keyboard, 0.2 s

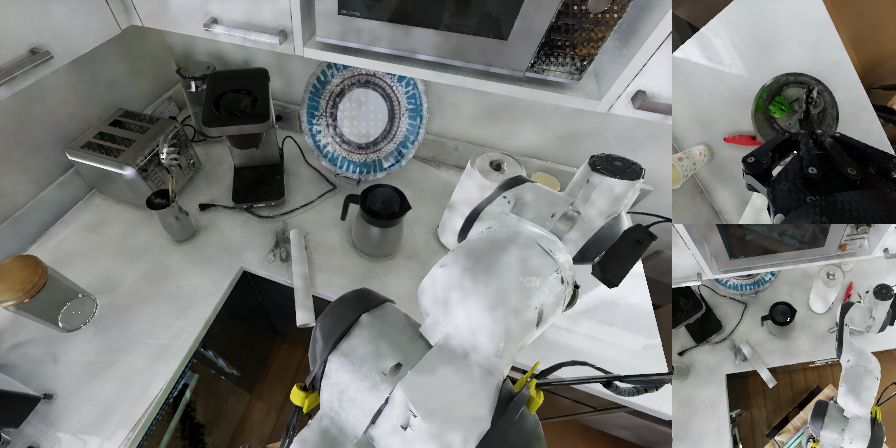R 498 655 333, 23 97 -3, -76 16 -63, 8. Camera 815, 0 81 59, 100 0 0

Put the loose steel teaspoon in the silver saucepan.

> f25 x8
